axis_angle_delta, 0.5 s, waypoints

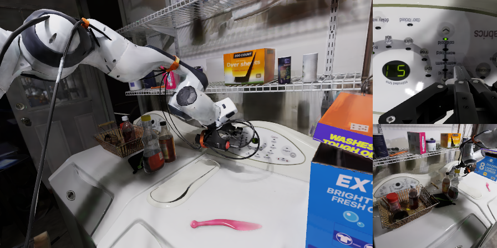R 811 -33 115, 76 4 -65, -8 100 -3, 0. Camera 198 -479 417, 60 75 -29, 75 -65 -12

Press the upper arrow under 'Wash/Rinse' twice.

position: 0.9 -1.4 0.0; rotation: 0.71 0.21 0.67 2.2; gripper: 0.0
